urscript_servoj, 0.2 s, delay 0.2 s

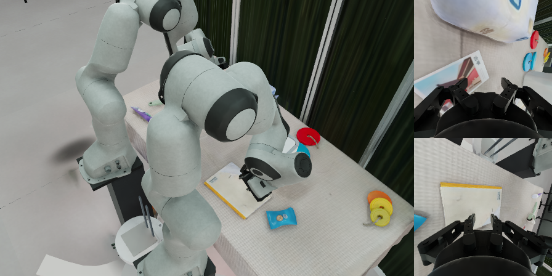R joints 4 0 -1 -161 60 141 75, 319 -156 67, -7 54 -84, -12 83 55, 40. L joints -2 28 15 -126 -61 130 9, 518 270 31, 8 -57 -82, 10 -81 57, 85. Camera -205 -661 1092, 38 55 -74, 83 -56 1
servoj([0.0624, -0.0038, -0.0156, -2.8129, 1.0432, 2.4545, 1.3105]) # right
rq_move(135) # right
servoj([-0.0308, 0.4880, 0.2655, -2.1938, -1.0594, 2.2697, 0.1648]) # left
rq_move(0) # left

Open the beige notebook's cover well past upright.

servoj([0.0042, 0.0626, -0.0745, -2.7379, 0.9239, 2.4134, 1.3011]) # right
rq_move(134) # right
servoj([-0.0084, 0.5135, 0.2794, -2.1537, -1.0320, 2.2389, 0.1642]) # left
